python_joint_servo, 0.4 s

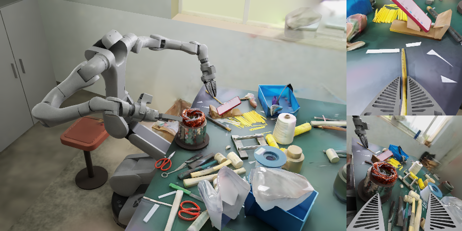R joints -136 -51 53 -149 28 -23 42, 422 -183 270, 65 60 -46, 75 -43 51, 119. L joints 96 73 -7 -70 -27 15 -66, 460 539 19, 43 -38 -82, -66 -75 0, 14. Camera 899 -1457 1226, -29 77 -56, 94 35 0
right.servo_j([-2.381, -0.890, 0.920, -2.601, 0.484, -0.400, 0.725])
right.gripper.move(0.119)
left.servo_j([1.668, 1.275, -0.117, -1.217, -0.464, 0.259, -1.146])
left.gripper.move(0.014)

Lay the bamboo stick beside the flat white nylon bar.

right.servo_j([-2.383, -0.892, 0.920, -2.599, 0.484, -0.398, 0.725])
right.gripper.move(0.120)
left.servo_j([1.723, 1.284, -0.173, -1.244, -0.472, 0.266, -1.137])
left.gripper.move(0.000)
